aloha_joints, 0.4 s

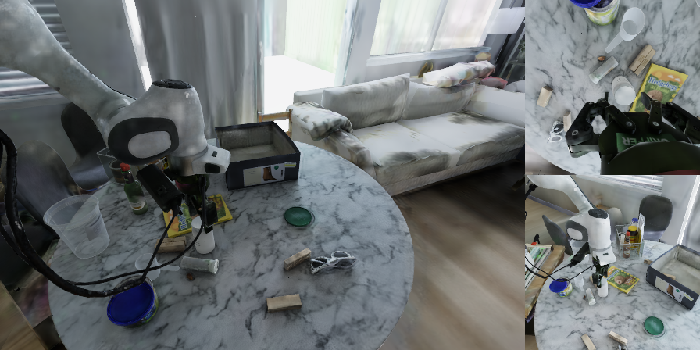R joints -11 14 -5 -132 3 147 -4, 511 -144 96, 0 0 -100, 25 97 0, 74. Camera 216 -545 561, 67 48 -56, 58 -82 0
[-0.189, 0.241, -0.082, -2.300, 0.052, 2.572, -0.071, 0.84]

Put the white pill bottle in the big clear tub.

[-0.189, 0.246, -0.082, -2.300, 0.053, 2.577, -0.072, 0.38]
